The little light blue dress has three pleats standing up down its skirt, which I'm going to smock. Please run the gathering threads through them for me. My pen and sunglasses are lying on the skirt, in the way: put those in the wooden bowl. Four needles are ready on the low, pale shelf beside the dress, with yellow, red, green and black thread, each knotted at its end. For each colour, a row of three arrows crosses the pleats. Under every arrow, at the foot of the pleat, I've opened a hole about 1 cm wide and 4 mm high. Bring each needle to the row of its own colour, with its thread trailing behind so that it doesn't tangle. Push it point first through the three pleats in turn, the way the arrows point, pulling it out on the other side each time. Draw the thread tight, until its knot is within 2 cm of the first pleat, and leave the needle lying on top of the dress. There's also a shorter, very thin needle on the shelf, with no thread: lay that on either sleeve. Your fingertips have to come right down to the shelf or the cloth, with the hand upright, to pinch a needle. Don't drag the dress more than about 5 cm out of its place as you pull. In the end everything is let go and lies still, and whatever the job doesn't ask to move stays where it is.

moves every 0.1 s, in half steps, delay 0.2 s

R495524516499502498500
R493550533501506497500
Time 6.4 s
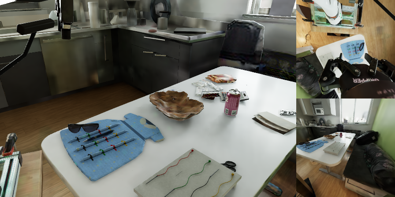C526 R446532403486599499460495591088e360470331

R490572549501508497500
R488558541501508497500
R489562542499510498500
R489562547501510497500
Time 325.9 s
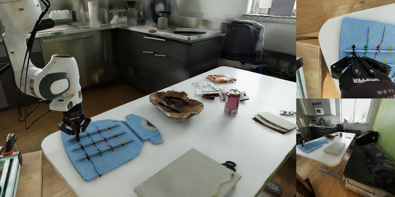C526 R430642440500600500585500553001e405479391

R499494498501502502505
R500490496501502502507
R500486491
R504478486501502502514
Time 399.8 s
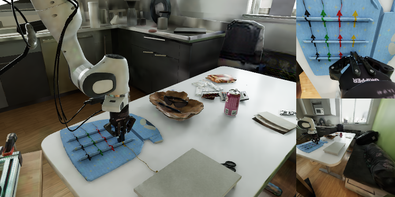C526 R475642439500600500584500555013e420486393

R500504500
R500504500
R500504500
R500504500
R500504500
R500504500500500500494
R500504500500500500494
R500504500
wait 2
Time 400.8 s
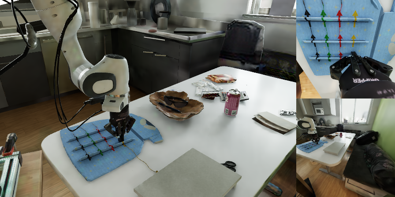C526 R475642439500600500583500555007e420486394

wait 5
R500504500500500500493
R500504500500500500493
R500504500500500500495
R497498499
hold
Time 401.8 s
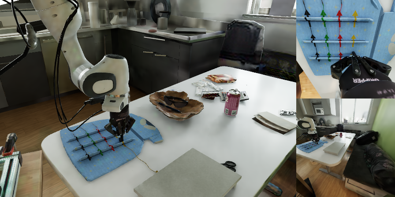C526 R475642439500600500583500555001e420486394

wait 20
R498498496
R500498496
R500498496
R500498496
R500498496
R500498496
R500498496
R500498496
R500498496
R500498496
hold
R500498500
R498500501
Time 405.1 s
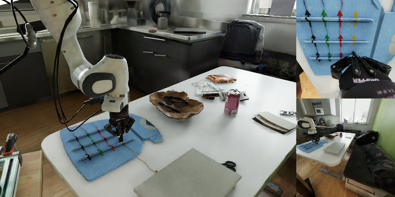C526 R474642439500600500583500555001e420486394

R496500505
R495502507
R491502512
R486502517
R482502521
R481502524
R480502527
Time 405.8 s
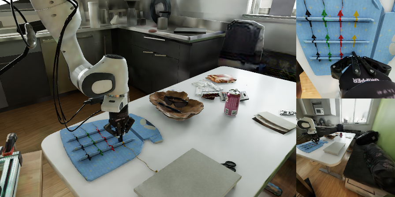C526 R474642439500600500583500555001e420486394

R483502527
R484502529
R487502530
R489502526
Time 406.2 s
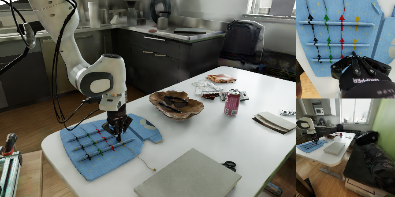C526 R471642441500600500583500556001e419486394

R492500527
R493498529
R494498526
R497498524
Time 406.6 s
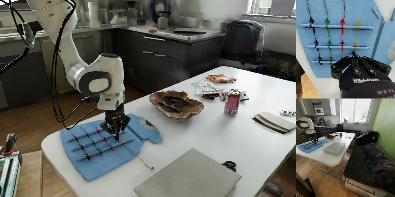C526 R470642442500600500583500556001e418486395

R502498520
R505498518
R507498517
R507498517
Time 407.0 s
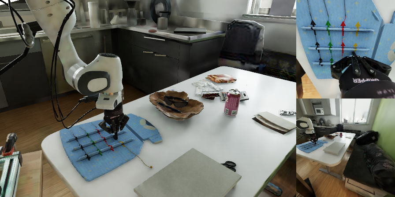C526 R468642443500600500583500556001e417486395

R506498515
R504500511
R503502505
R503504501
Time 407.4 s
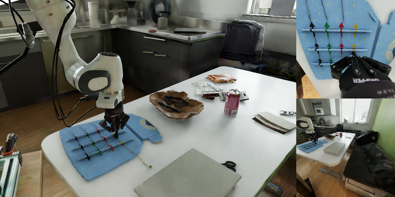C526 R469641445500600501584500555001e417486395

R503504501
R502504499
hold
hold
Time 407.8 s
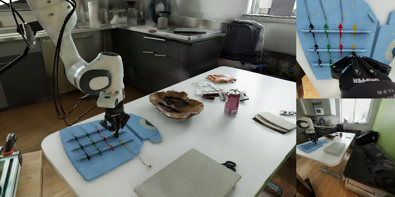C526 R469641446500600500584500555001e417486395

hold
hold
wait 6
R499496498500500500514
R499494498
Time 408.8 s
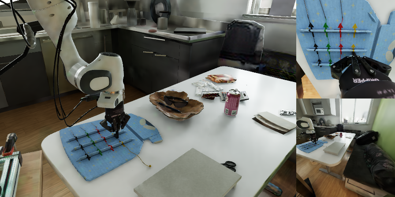C526 R469642446500600500583500555001e417487396

R500490496500500500507
R501486493
R503478489500500500505
R504472486500500500511
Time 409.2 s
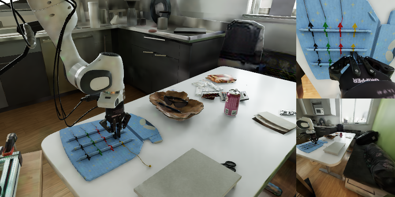C526 R470642445500600500583500555012e417487396

R505470477501500502508
R507472471
R505476468
R499482473
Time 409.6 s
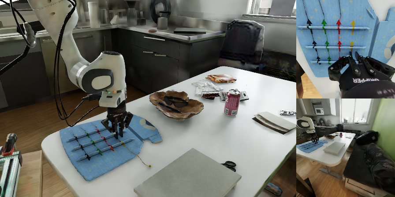C526 R472640444501600499584500555020e418486395

R497488474
R498492476
R499494478
R499498482
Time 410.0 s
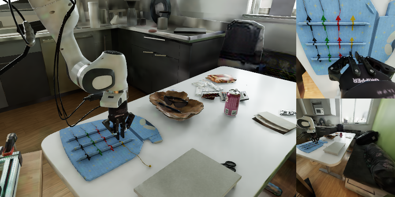C526 R473639441501600499585500553020e418485394

R496502489
R494504494
R492502498
R493502499
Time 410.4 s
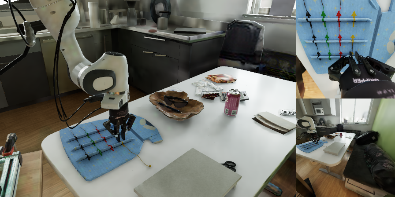C526 R474640439500600498584501553020e419485393

R495502498
R495502498
R495502498
hold
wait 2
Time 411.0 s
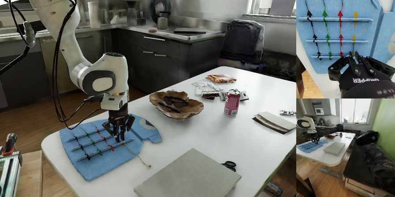C526 R474640438500600498584501555020e419485393

R498496501
R498496501
R498496501
R498496501
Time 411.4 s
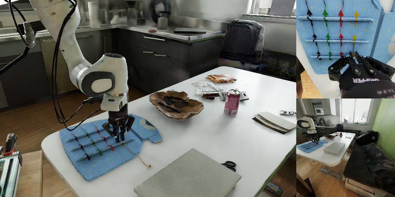C526 R474641438500600500583501555020e420485393

R498496501
R498496501
hold
hold
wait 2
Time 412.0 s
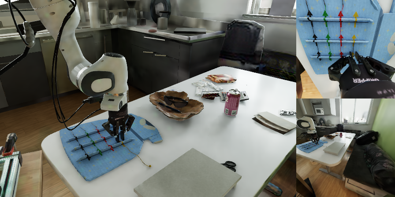C526 R474640439500600500583500555020e419485393

hold
R500504500
R498508501
R498512501
R500514500
R502514499
R504512500
R507512501
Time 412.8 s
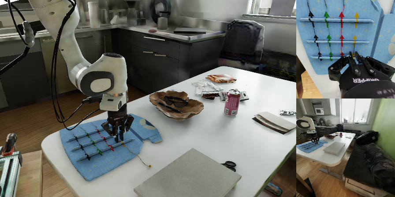C526 R473640438499600500583501555020e419485392

R507512501
R507512501
R507512501
R507510501
R505508502
R505504504
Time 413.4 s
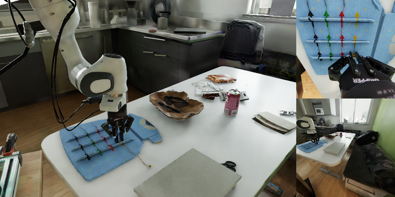C526 R473641438499600500583501555020e420485393

R504502507
R503502505
R502502504
hold
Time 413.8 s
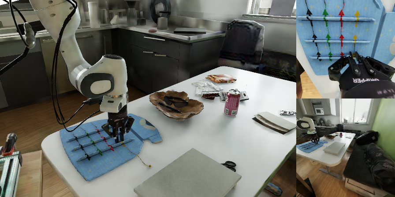C526 R473642438500600500583500555020e420485393

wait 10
R500502500498502501493
R500502500498502501493
R500502500498502501495
hold
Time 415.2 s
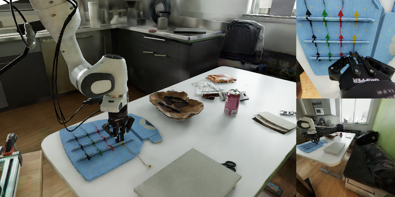C526 R473642439500600500583500555016e420486393

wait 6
R499502498500502500494
R499502498500502500494
R499502498500502500495
hold
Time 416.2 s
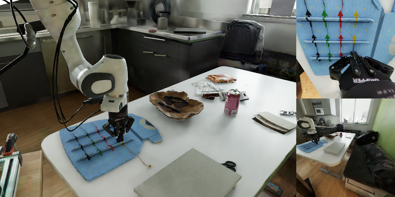C526 R473642439499600500584500555010e420486393

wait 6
R498502496499500498493
R498502496499500498493
R498502496499500498495
hold
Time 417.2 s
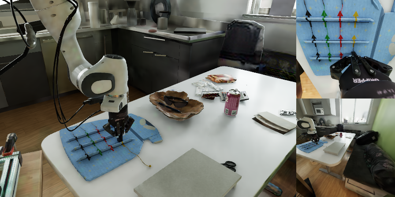C526 R473642439499600500584500555004e420486393

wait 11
R497502499
R496504502
R495504503
R491504509
R487504514
R483504519
R481504524
R480504527
R480504527
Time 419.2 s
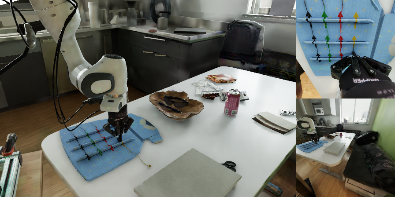C526 R473642440500600500584500555001e420486394

R482504526
R500500500
hold
hold
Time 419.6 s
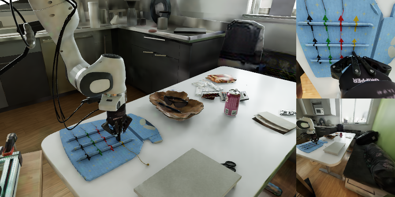C526 R471642441500600500584500555001e419486394

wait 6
R501502497
R502502499
R500502500
R497502506
R495502512
R495502512
R491502516
R489502522
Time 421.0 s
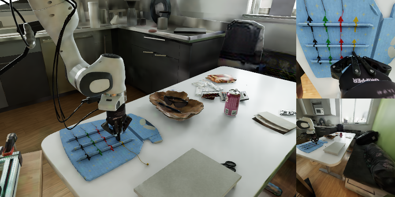C526 R471642442500600500584500554001e419486394

R488502520
R487502523
R486500524
R486500521
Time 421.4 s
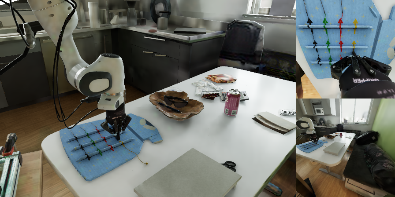C526 R470642443500600500584499554001e418486395

R489500517
R500500500500500500499
hold
hold
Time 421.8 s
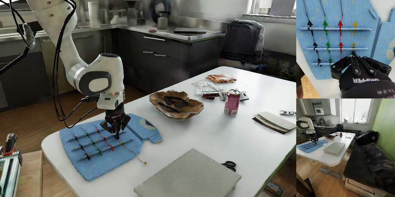C526 R470642444501600501584499554001e418486395

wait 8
R500498500500500500514
R500496500
R501492497498500501507
R500486496
R498472496497498504505
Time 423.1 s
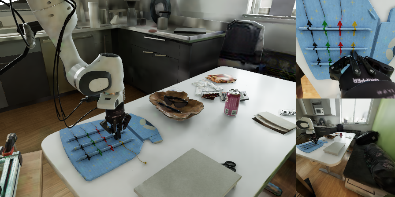C526 R470642444501600501584499554014e418486395

R501456497498498501510
R496446502498498501508
R491434512
R470438537
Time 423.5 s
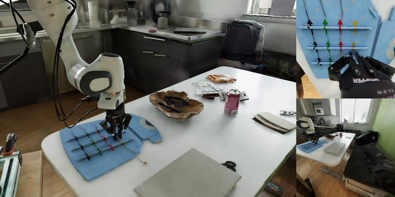C526 R470642444500600500584500554020e418486395

R458446552
R455458556
R463472550
R472480540
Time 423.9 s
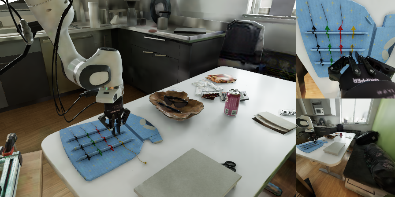C526 R468637448501600500584500555020e415484394

R487482526
R494494515
R499502510
R499504507
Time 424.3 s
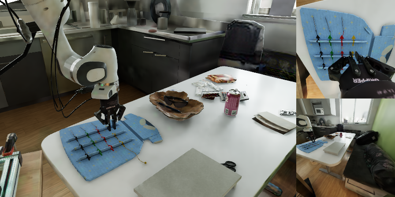C526 R463637453500600500584500555020e412485396

R500504509
R503502510
R504500511
R506498511
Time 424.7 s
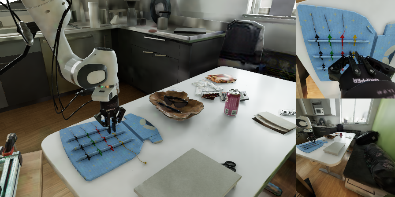C526 R463639452500600498584501555020e413486397

R507500510
R506496511
R505492513
R503488514
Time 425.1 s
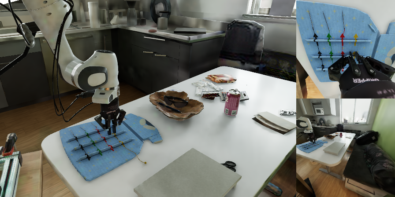C526 R464641451500600497584501554020e413487398

R503488514
R503488514
R503488514
R502488512
R500488509
R498490505
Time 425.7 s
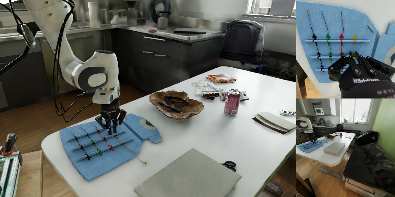C526 R464641452500600498584501554020e414487398

R498492501
R497492499
R496494497
R496494497
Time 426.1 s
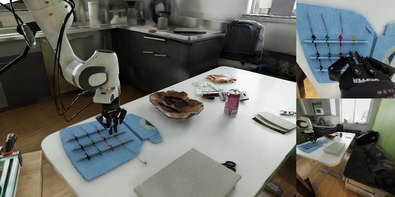C526 R465641453500600499584500555020e414487398

R496494497
R495496496
R495498496
R494500494
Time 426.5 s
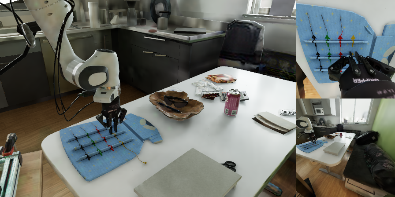C526 R465640453500600500584500555020e414487398

R496500493
R497500495
hold
hold
